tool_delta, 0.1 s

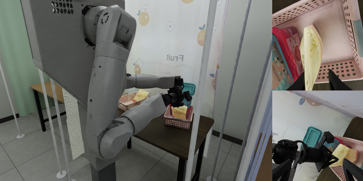R 291 397 989, 69 14 71, 22 89 -39, 78. L 337 556 1184, 14 98 15, -65 21 -73, 33. Base. Head 0 62. Camera 723, 0 34 94, 100 0 0

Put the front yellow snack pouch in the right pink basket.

R500500500500500500499 L501501475500500500509
